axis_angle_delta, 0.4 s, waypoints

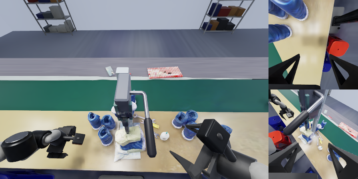R 259 -291 419, 58 57 -59, 75 -65 11, 89. L 297 179 164, -1 -2 -100, -100 -1 1, 89. Camera 172 -161 739, 65 3 -76, 2 -100 -2

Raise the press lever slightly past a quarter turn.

right position: 4.2 0.2 -2.5; rotation: 0.74 -0.20 0.64 16.4
